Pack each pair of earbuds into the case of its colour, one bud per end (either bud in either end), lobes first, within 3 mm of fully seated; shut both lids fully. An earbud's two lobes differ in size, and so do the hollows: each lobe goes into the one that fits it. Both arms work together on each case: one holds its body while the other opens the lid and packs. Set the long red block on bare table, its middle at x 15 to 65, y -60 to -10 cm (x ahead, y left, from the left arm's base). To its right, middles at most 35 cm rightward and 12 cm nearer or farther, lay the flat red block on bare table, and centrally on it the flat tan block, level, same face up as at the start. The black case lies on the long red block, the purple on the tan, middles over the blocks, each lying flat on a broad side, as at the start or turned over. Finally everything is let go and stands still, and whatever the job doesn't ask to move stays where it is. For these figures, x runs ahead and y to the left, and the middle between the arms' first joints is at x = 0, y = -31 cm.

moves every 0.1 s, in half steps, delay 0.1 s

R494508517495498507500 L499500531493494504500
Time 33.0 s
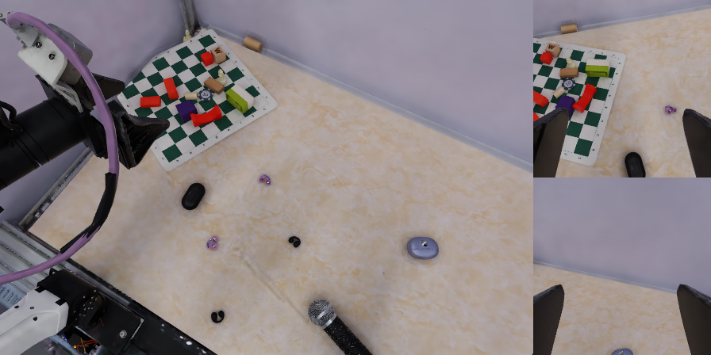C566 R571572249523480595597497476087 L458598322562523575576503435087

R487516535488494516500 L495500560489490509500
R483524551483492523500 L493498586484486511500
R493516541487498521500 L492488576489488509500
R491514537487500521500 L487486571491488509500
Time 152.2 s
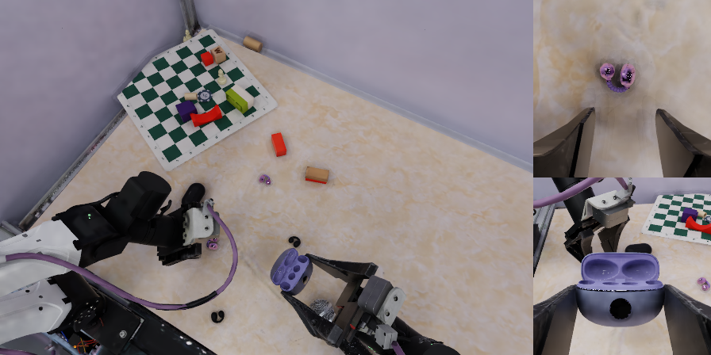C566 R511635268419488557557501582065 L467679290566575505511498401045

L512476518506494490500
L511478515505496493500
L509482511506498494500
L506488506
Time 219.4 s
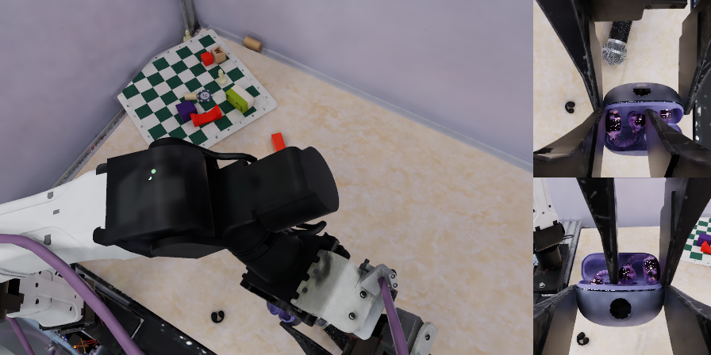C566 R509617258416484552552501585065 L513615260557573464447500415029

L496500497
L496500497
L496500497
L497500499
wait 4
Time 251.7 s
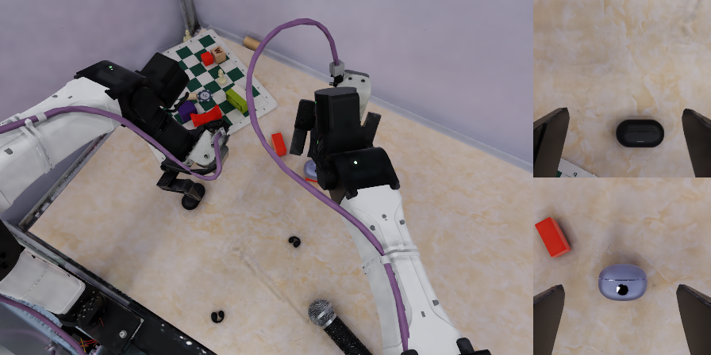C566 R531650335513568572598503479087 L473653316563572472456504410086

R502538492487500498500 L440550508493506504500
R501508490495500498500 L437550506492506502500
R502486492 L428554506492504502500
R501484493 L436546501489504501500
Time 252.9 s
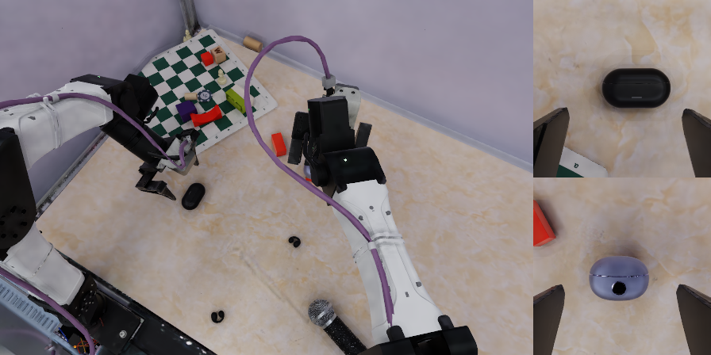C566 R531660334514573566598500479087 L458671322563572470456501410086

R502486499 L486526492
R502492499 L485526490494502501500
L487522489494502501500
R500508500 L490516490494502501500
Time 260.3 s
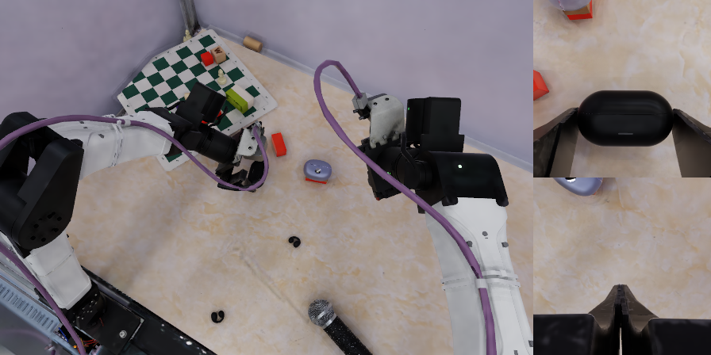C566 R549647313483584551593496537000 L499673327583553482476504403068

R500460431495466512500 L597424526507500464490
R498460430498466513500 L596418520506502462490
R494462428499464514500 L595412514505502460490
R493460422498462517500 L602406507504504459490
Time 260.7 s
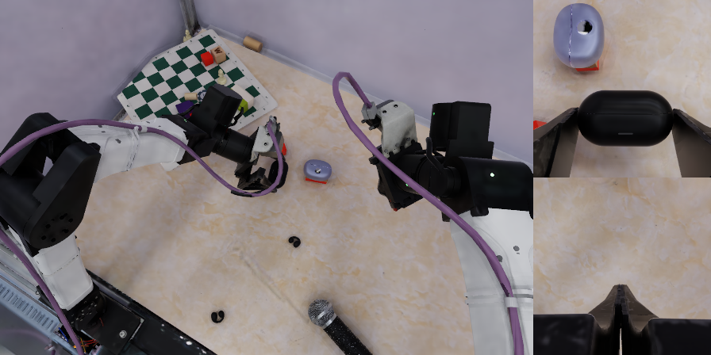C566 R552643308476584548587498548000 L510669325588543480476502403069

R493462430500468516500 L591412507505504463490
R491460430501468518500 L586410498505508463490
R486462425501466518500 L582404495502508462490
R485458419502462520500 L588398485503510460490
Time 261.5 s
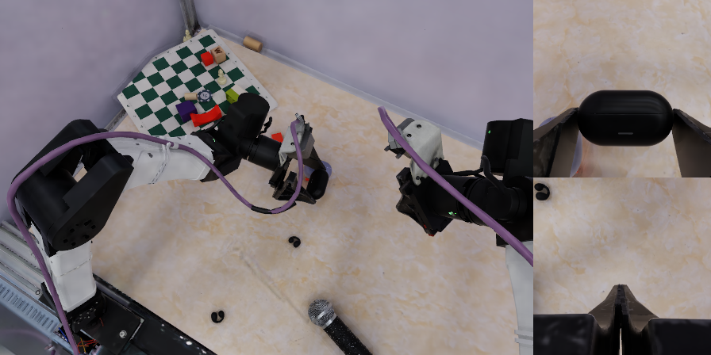C566 R555635296460580544573499568000 L529658315592520468468496405069

R475462427505470522500 L561404473503512464490
R464456440505472522500 L556404464501514465490
R450452452505474522500 L549404461501516465490
R443448459505476522500 L548400455501516465490
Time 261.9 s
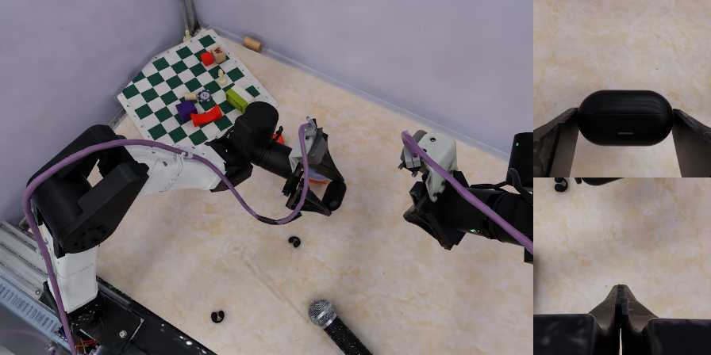C566 R555630291452576543566499575000 L535652306591510459459493409069

R448446465506480519500 L543408462502514467490
R449454474505484518500 L536414466504512470490
R447468479503486517500 L529420474505510472490
R445478483502488515500 L525424479505508472490
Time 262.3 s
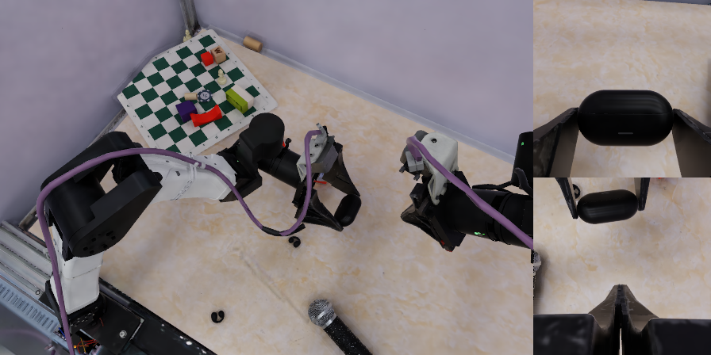C566 R552627290447574542562499579000 L539647297586501449450491414069

R448480485501490513500 L524430482506506474490
R454480487501494513500 L523434487505504476490
R461482487499496514500 L521438493505502476490
R465484487499496514500 L520440498506500478490
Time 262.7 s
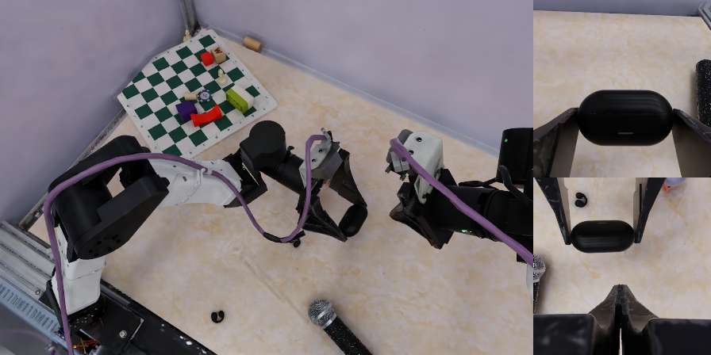C566 R548627291446573541559498581000 L540644291582496444444491418069

R467486486498496513500 L521442500508498477490
R467488486498496513500 L521444500506498478490
R465488487498496513500 L522444499506498478490
R470488487498498513500 L521448504507496480490
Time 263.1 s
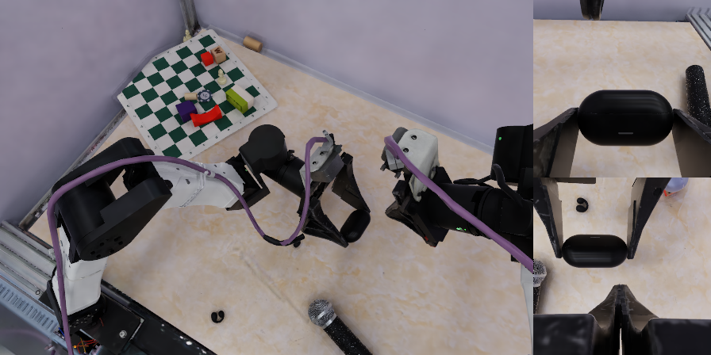C566 R546626291445573541559498581000 L540642288580494441440491420069

R473490485498498513500 L520450512507494480490
R477492483497498511500 L519452514509492479490
R478492480495496512500 L519452517510492481490
R478492478495496512500 L520454519510492481490
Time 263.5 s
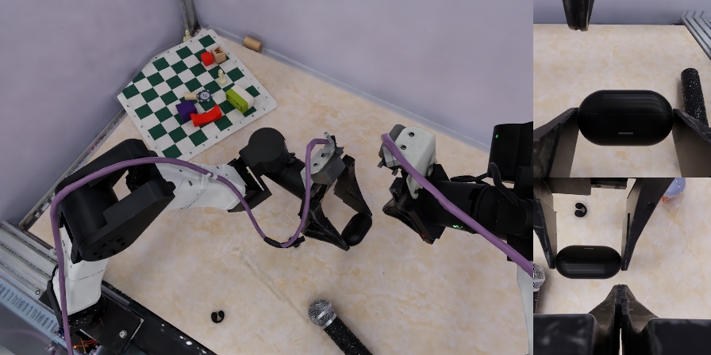C566 R545626292445572542559497581000 L541641287579493439439491421069

R478492478495496512500 L520456519508492482490
R478494478495496512500 L519460517507492484490
R481494478494496510500 L512474514503492489490
R486492483497498506500 L508488510500492496490
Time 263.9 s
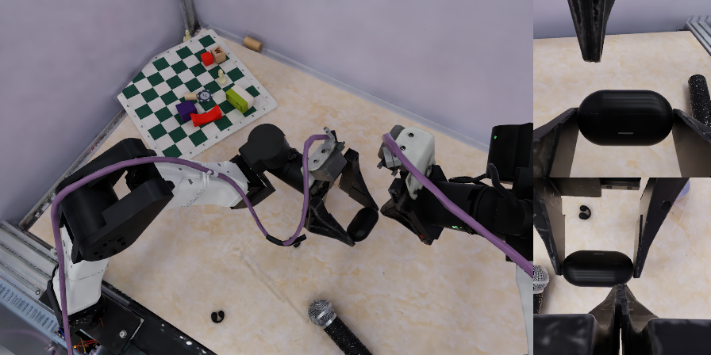C566 R544626292443571541558500581000 L542636288579490440439498421069

R491492489 L504496507499494498490
R496494493 L503500505
hold
hold
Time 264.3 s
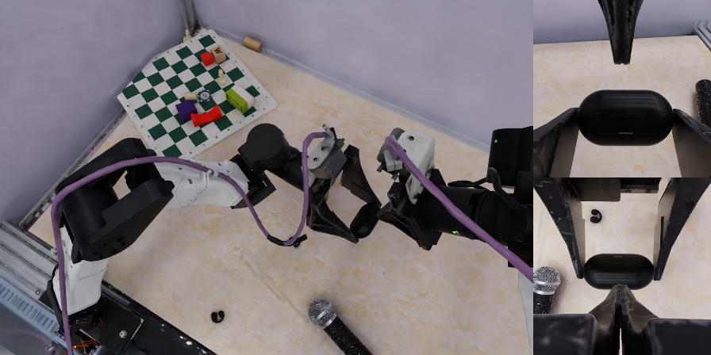C566 R542625290441570540558502582000 L543635289581489442441499419069

R504506503
R504506503
R502504503
R502504503
R504504503
R504504503
R502504503
R502504503
R502504503
R502504503
R502504503
R502504503
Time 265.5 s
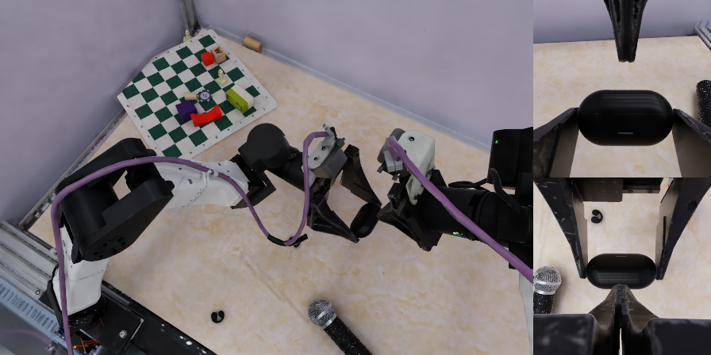C566 R542624289441570540558502582000 L543635289581489442442498419069

R502504503
R488508511
R473514522
R470524524
R474532528
R491530521
R500530521
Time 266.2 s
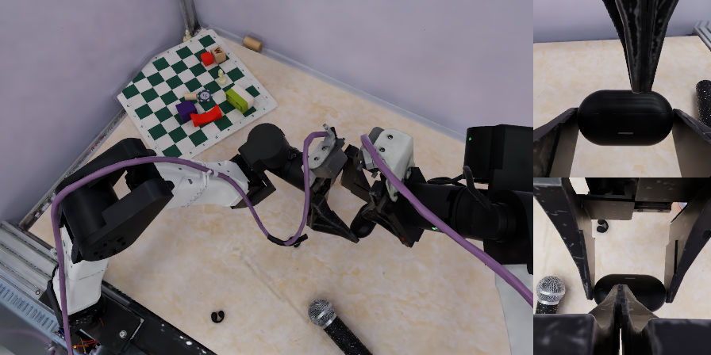C566 R537627291440570539556503582000 L543636289581489442442498419069

R501526518
R500526516
R503522510
R510516506
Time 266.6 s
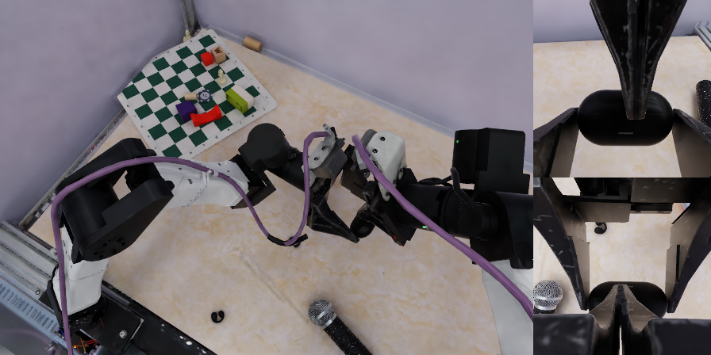C566 R536631292440570539557504582000 L543636289581489442442498419069

R512512505
R514506501
R518506495
R517504493
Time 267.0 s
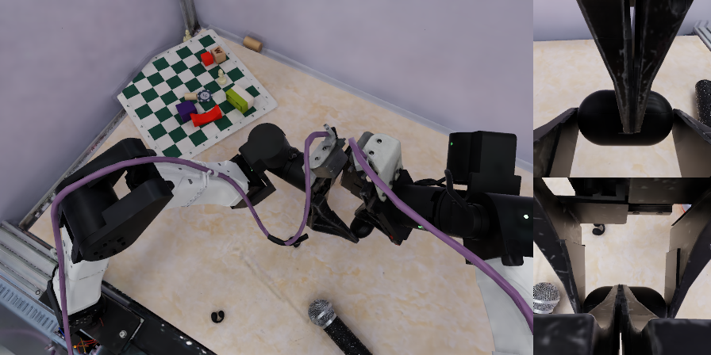C566 R536633293440570539557504582000 L543636289581489442442497419069

R516500491 L500496500
R517500490 L500494500
R517498490 L500494500
R517498490 L500494500
R517498490 L500494500
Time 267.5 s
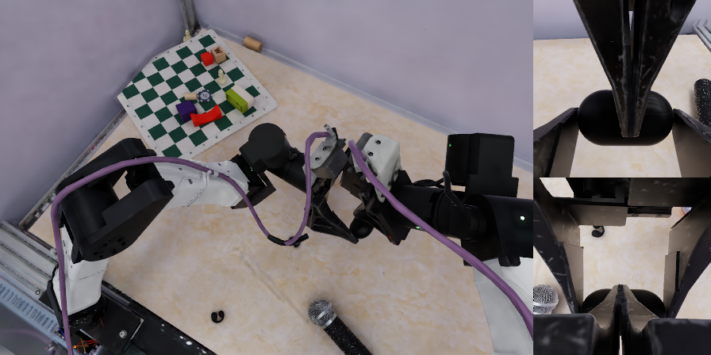C566 R536634293440569539557503582000 L543636289581490442441497419069

R516498491 L500494500
R515500494 L499494503
R514500497
R511504499
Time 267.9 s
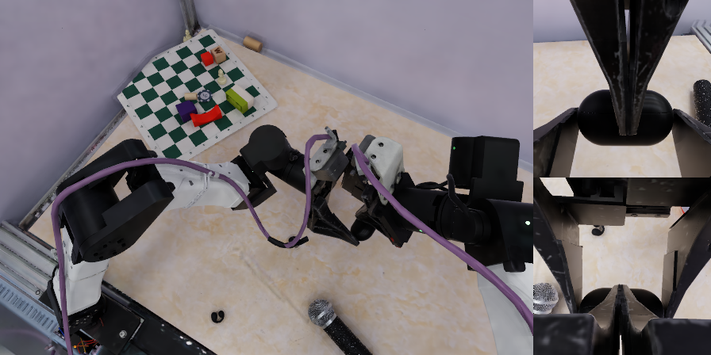C566 R537633292440569540557502582000 L543636288580489441441498419069

R508504498
R506506499
R503506498
R503506498
R503506498
R503506498
R503506498
R503506498
R503506498
R503504498
R503504498
R505502497
R509498495
R511496491
R516494491
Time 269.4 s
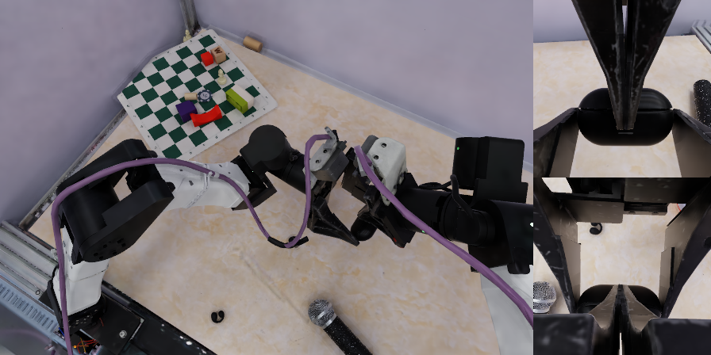C566 R537633292440569540557501582000 L543636288580489441441498419069

R519494489
R523494487
R523496485
R527496483
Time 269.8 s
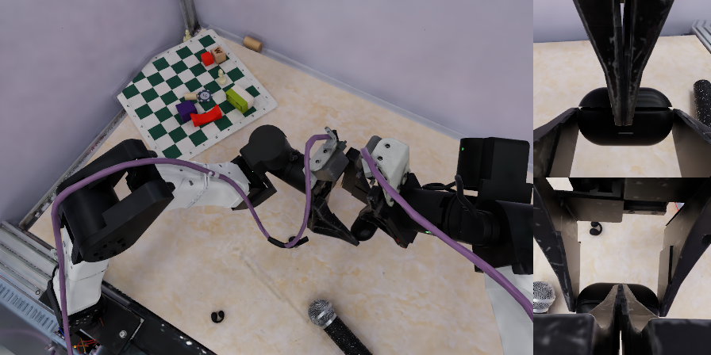C566 R538632292438568540556501583000 L543636288580489441441498419069

R528500480494502497500
R527504478494502497500
R517508486494502497500
R499504494
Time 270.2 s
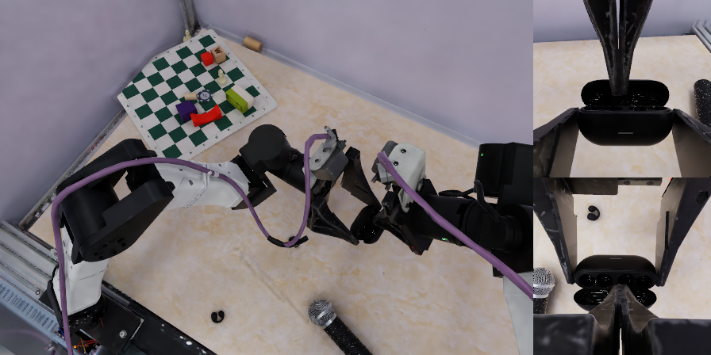C566 R543632289441570540558502581000 L543636289580489441441498419069

R487498501 L503500496
R487498501
R487498501
R487498501
R488498500
R488498500
R488498500
R491498500
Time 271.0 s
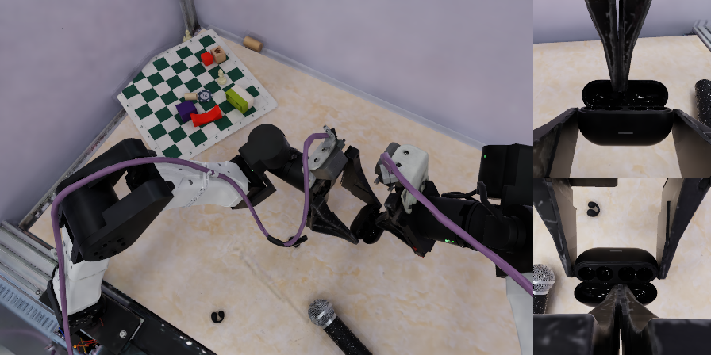C566 R544632289441570540558502581000 L543636289580489442441498419069

R493498499
R496498500
R496498500
R496498500
R496498500
R497498502
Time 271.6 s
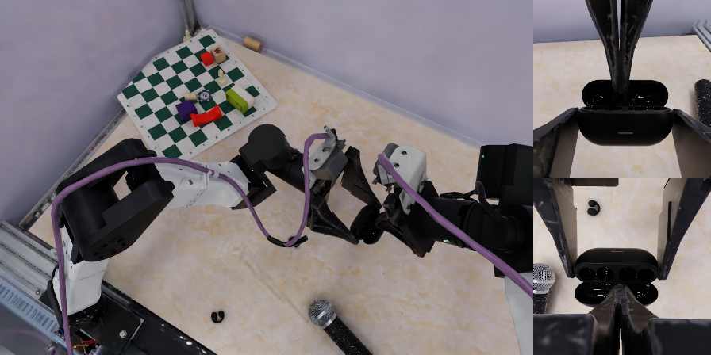C566 R544633289442571540558502581000 L543636289580489441441498419069

R497498502
R497498502
R497498502
R497498502
R497498502
R497498502
R497498504
R497498504
R499496503
R497486504
R495478507
R499462503
R504446503
R511432499
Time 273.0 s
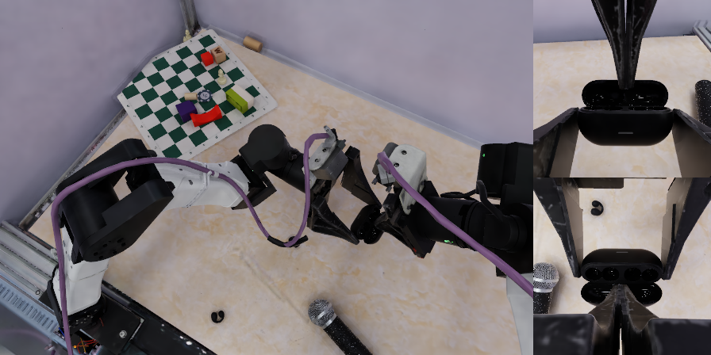C566 R543630288441571539558502582000 L543636289581489442441498419069

R516428489
R490440474498504497540
R464454460498510492540
R442464450498514488537
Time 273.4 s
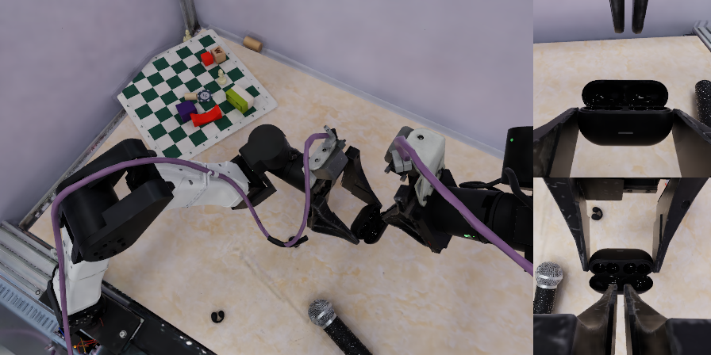C566 R543621287442571540558501581022 L543636289581489442441498419069

R450462459502514487506
R456450467512520489500
R464456472517528490500
R456466467516534491500
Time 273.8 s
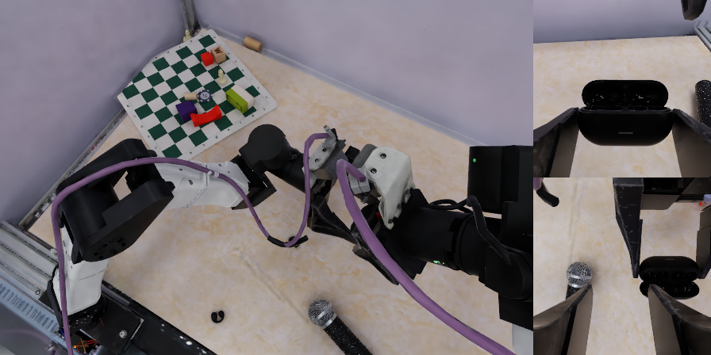C566 R533617278446574539560501580043 L543636289581489442441498419069

R461462479518528492500
R460458486523534496500
R461466487524540502500
R453476481524544505500
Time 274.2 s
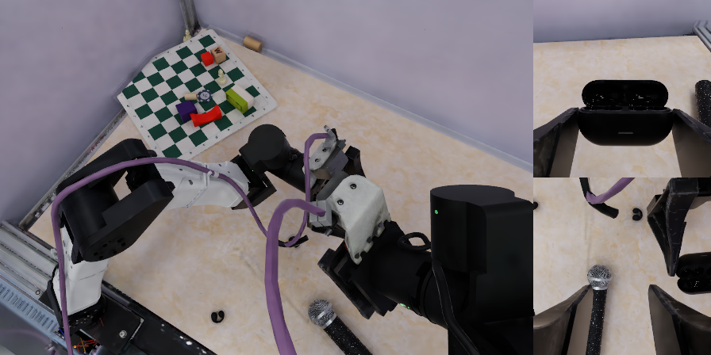C566 R524615270453575546567497574043 L543636289581489442441498419069

R440484487524546510500
R439488502524550514500
R444500515520552516500
R445516528515550515500
